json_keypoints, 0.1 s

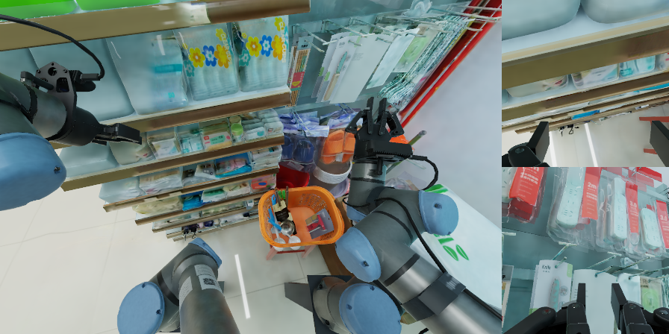R 470 -335 1327, 86 -18 48, -23 -97 5, 25. L 373 349 1286, 48 2 -87, 3 -100 -1, 88. Camera 69 0 1617, 55 2 -83, 1 -100 -2
{"right": {"points": [366.9, -313.9, 1269.1, 475.3, -313.1, 1325.4, 465.0, -357.0, 1327.7]}, "left": {"points": [314.4, 346.2, 1390.5, 374.0, 295.1, 1285.0, 371.1, 402.7, 1286.1]}}

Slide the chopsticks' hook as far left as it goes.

{"right": {"points": [376.8, -339.5, 1288.3, 487.3, -320.2, 1333.4, 487.9, -348.8, 1335.1]}}
